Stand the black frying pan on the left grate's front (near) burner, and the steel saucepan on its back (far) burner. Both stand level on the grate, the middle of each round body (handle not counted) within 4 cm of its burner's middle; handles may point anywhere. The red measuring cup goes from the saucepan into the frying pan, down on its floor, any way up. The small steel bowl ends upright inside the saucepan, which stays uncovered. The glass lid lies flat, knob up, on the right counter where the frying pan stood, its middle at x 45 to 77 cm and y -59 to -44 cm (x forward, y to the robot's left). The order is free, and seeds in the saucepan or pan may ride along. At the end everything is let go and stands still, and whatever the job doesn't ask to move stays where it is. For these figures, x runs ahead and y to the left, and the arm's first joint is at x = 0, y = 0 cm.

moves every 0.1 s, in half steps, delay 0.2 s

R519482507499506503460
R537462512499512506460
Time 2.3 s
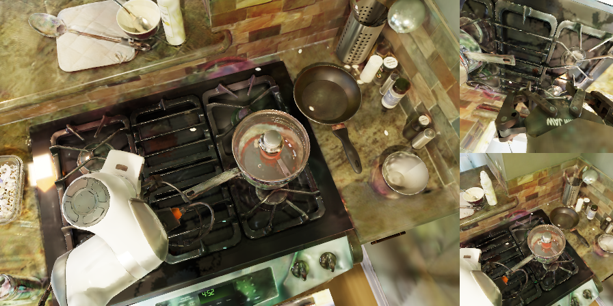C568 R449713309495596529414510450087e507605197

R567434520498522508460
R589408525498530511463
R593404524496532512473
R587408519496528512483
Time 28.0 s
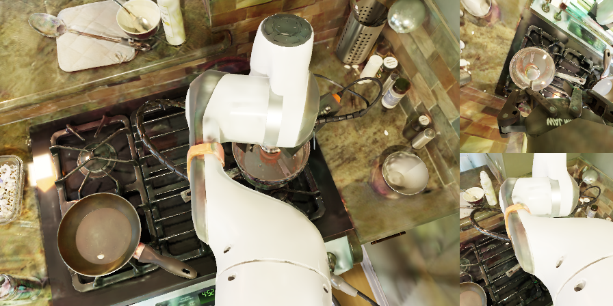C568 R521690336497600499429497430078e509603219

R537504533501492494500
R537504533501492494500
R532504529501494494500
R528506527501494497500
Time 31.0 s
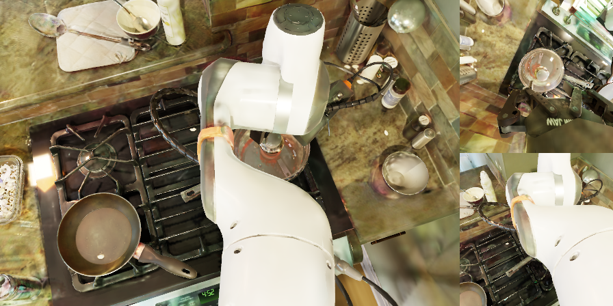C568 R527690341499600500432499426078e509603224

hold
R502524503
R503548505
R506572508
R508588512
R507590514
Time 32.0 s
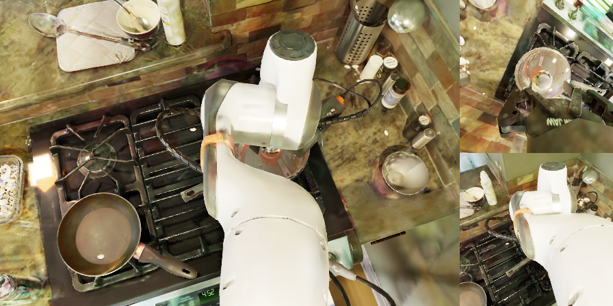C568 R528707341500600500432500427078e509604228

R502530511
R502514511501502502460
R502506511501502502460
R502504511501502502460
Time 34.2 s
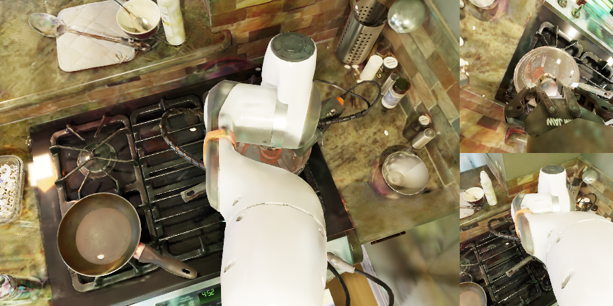C568 R529706343501600499431500427044e509604230

R499464496
R499466496
R499466496
R498468497
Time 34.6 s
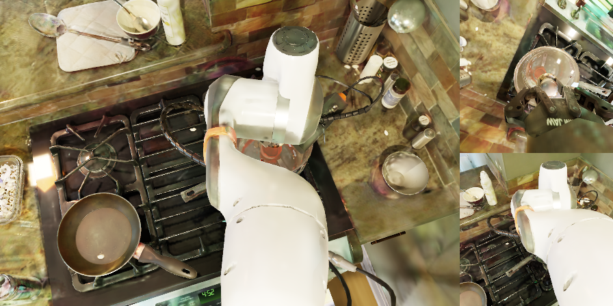C568 R530705343501600499431500427044e509604230

R498476497
R498488497
hold
R500506500
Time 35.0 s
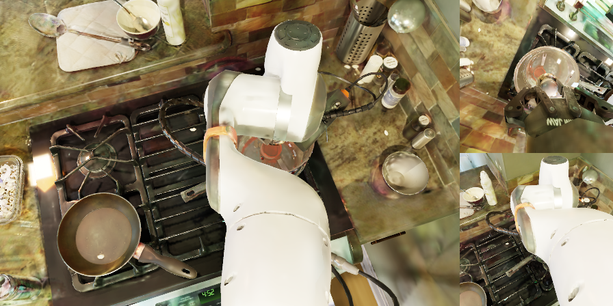C568 R529700342500600500432500427044e509604228

R498508501
R498508501
R498508501
R500506500
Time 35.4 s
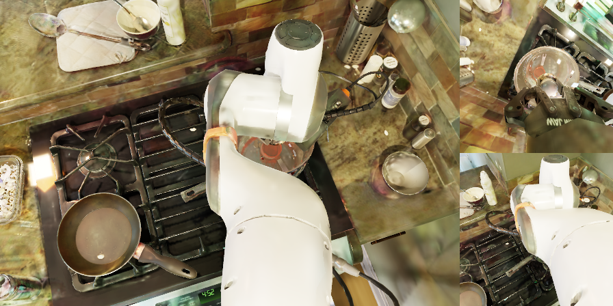C568 R529700342500600500432500427044e509604228

R501506502
R502504503
R502502503
R501502504
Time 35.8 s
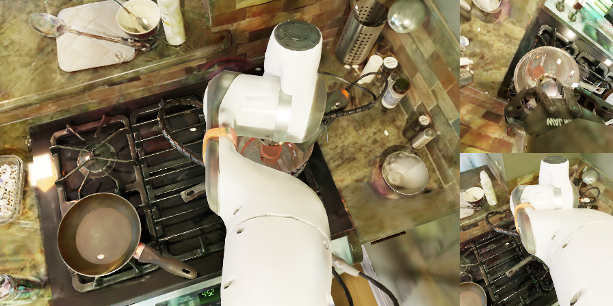C568 R529701342500600499432500427044e509604228

R501500504
R501500504
R501498504
R501498504
R501498504
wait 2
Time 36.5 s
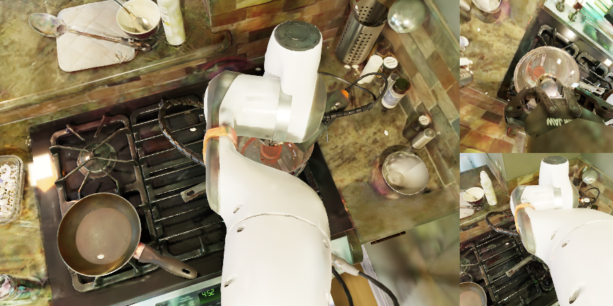C568 R529701342500600499432500427044e509604228

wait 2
R520500515500502500490
R541502528500504500490
R562504543500506500490
R576506555500508500490
R582508561498508501490
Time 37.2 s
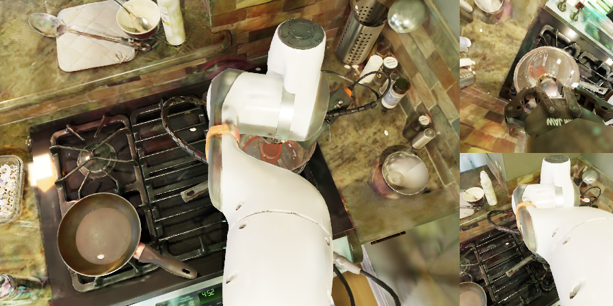C568 R533701344501600500431501428044e509605231

R584508564498506501490
R584508564497506502490
R582508561497506502490
R581508559497506502490
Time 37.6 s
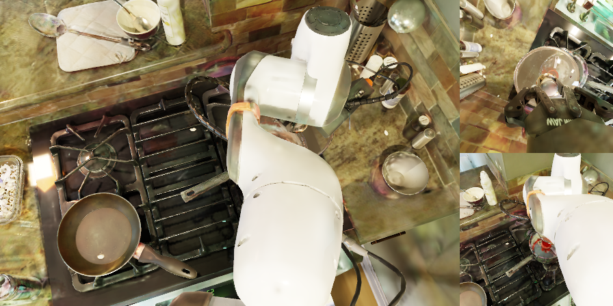C568 R545701353501600501428502431044e511607240

R579508558495506503490
R578512556495506503490
R578514556495506503490
R578522556495508503490
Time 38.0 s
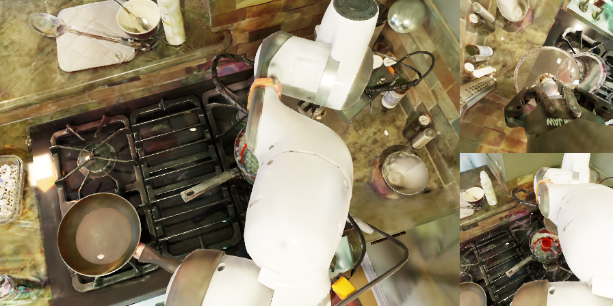C568 R557702361501600502426502433044e513611250

R578528556495508503490
R576538553495508503490
R575546551495508503490
R570556547495508503490
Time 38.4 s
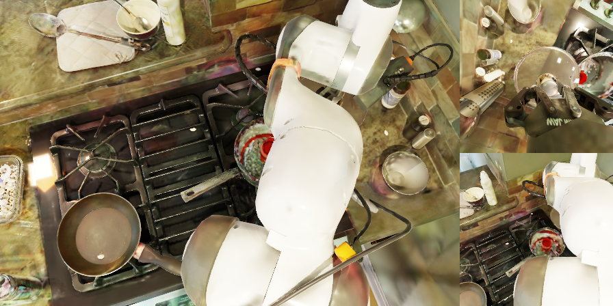C568 R568706369502600502423503436044e516618260

R565564543495508503490
R557572539495508503490
R549578534496508505490
R542584530496508505490
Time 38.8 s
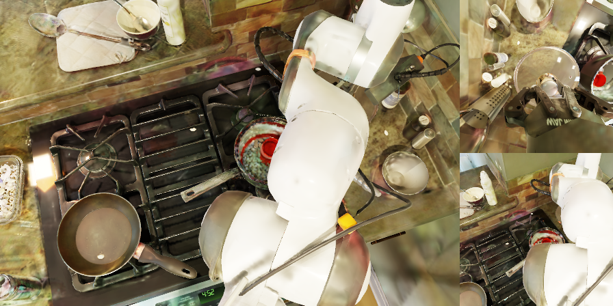C568 R578716376502600501420502440044e521627270

R538588528498508504490
R537590526501508504490
R535592527501510504490
R530588523501510504490
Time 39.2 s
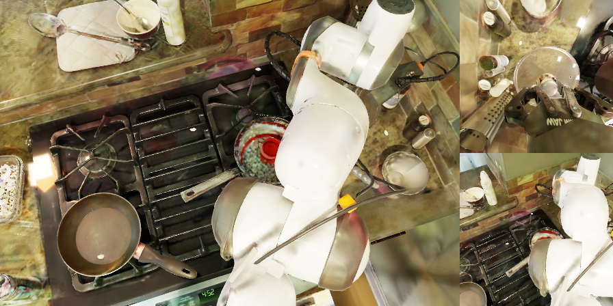C568 R582727379502600499418501442044e524635276

R526580521501510504490
R521562517502510503490
R514552514502508503490
R511542509502508503490
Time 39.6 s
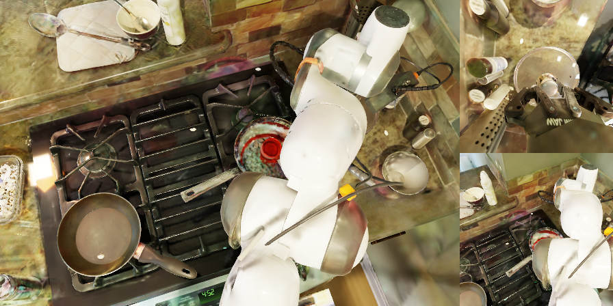C568 R586739381502600499417501444044e526642281

R507536507503508505490
R506526506503506505490
R505524504502506506490
R506522501501506504490
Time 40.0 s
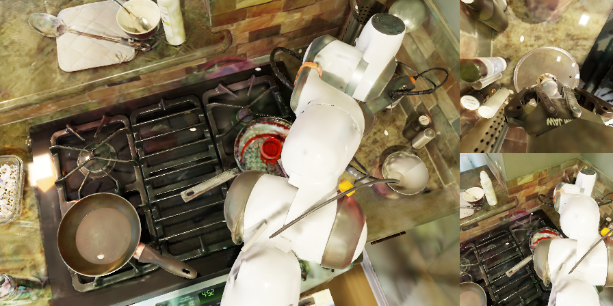C568 R586745382502600499417501444044e527645283

R506524501501506504490
R506526501501506504490
R506528501503506505490
R504524502503506505490
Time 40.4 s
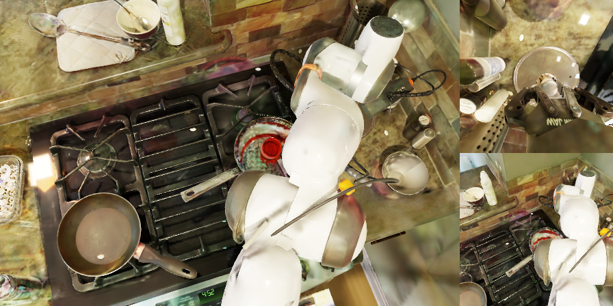C568 R587747382502600499417501444044e528647283

R504518499503506505490
R503512498501506504490
R502508499501506504490
R502506499501506504490
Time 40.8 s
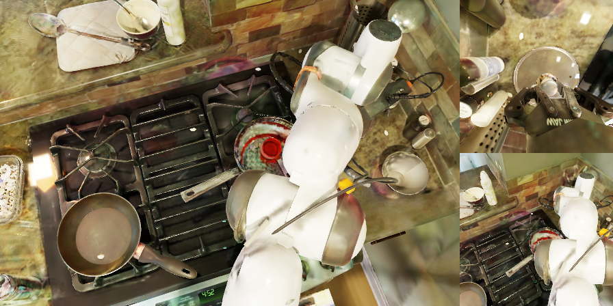C568 R587749383502600499417501444044e528648284

R501506497501506504490
R502506496501506504490
R502506496
R501506497
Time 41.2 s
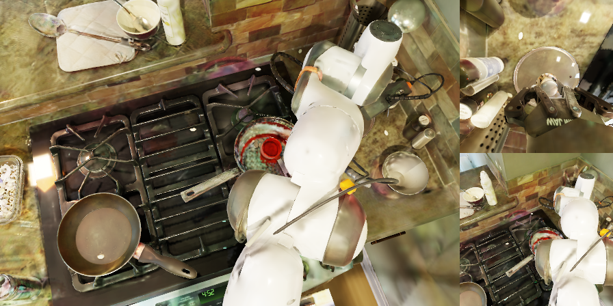C568 R587750383501600500416501446044e529648284

R498506497
R496506498
R496506498
R496506498
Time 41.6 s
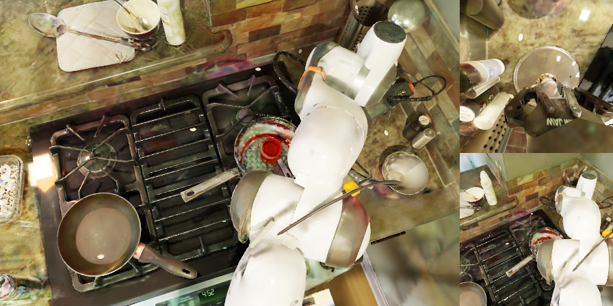C568 R588750383500600500415500447044e530648283

R496504498
R498504497
R498502497
R498502497
R498502497
R498502497
R498502497
R498502497
R498502497
R498502497
R498502497
R498502497
R498502497498500501526
R498502497498500501526
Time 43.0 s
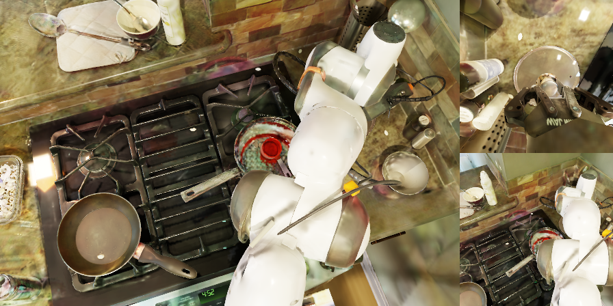C568 R587750383500600500415500447044e530648283

R499504498500500500526
R504502502502498499519
R506498506503498498509
R504494507
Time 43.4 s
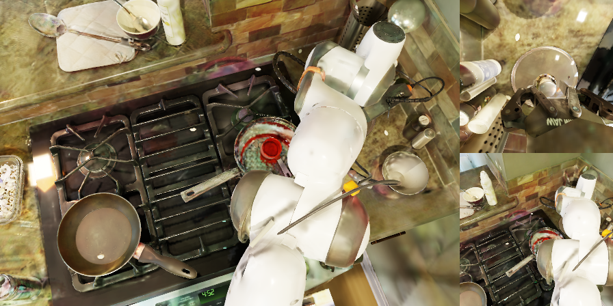C568 R586751382499600498415498447070e530649283

R504492507
R504494507
R505494504
R503494501
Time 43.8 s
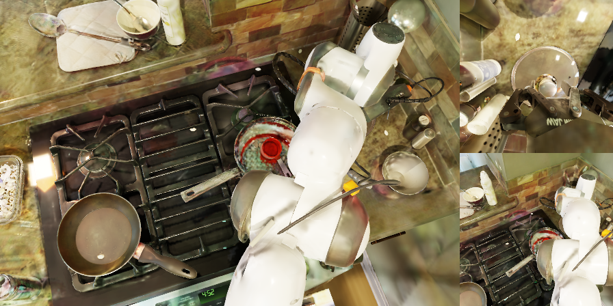C568 R587751382500600499415499447069e530649284

R502496499
R501496497
R498470497
R496444493
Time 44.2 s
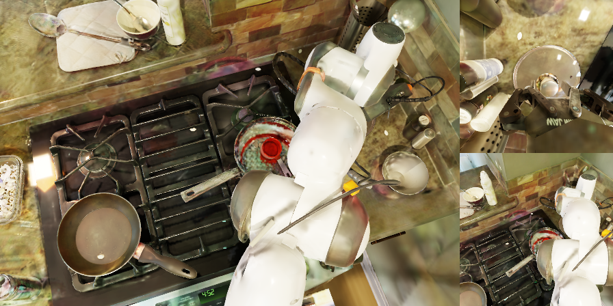C568 R587751383500600500415500447069e530648283

R477406484498502501500
R458378470
R441364455496504501500
R430360446493506500500
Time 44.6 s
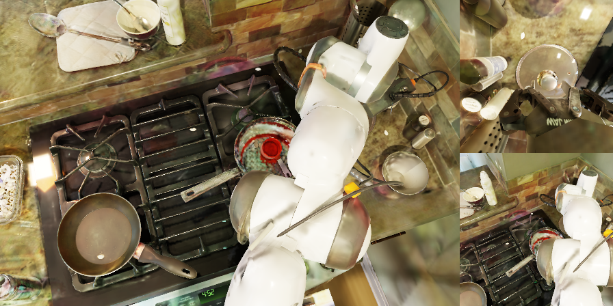C568 R586741384500600502416501446069e528644281

R424370433492508498500
R419382426492510498500
R421408425491510497460
R426428425491510497460
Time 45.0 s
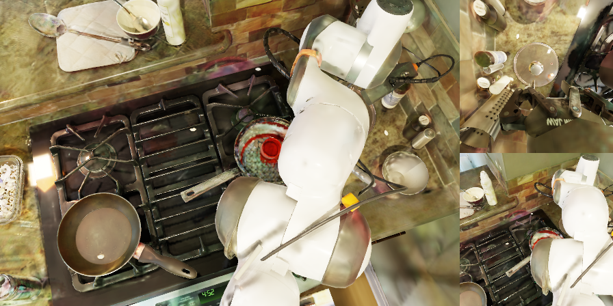C568 R574718380498600503415500447068e522630272

R428448425492508496463
R429460427492508496473
R428468428493508497483
R427470431495508496493
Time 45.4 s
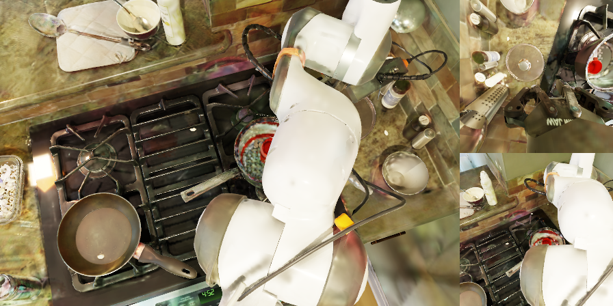C568 R563710374498600502414499448035e517621265

R426474432497508495500
R427478434497508495500
R426484436498508494500
R426488439498508494500
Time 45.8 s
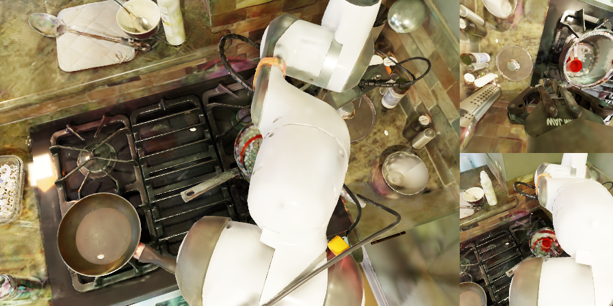C568 R550706366497600500413498450028e513614255

R424492440500508493500
R425492442500506493500
R450494454500506493500
R458494458501506494500
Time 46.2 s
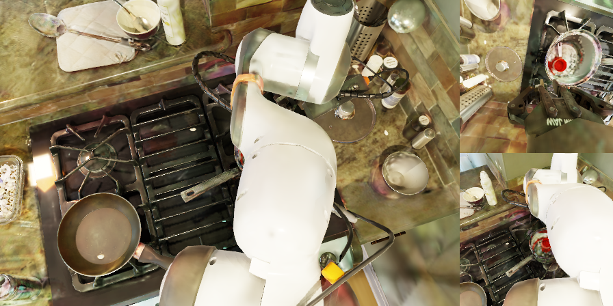C568 R539705359497600499413498451028e510610248

R466494463501506494500
R468494466501506494500
R475494473500506493500
R477494477500506493500
